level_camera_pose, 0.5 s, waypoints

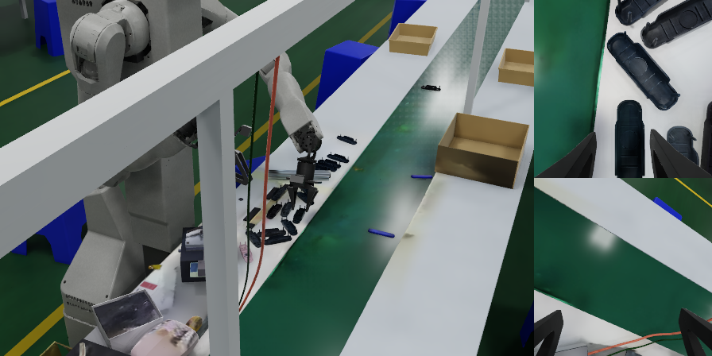R -53 851 1488, 71 61 -34, -8 -40 -91, 89. L 106 1123 1783, -14 88 -44, -95 0 31, 42. Camera 1169, 0 49 87, 100 0 0
R487713622571561466492460409089 L526781696486588456405500531042

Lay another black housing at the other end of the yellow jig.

L525787696486589456405500531043
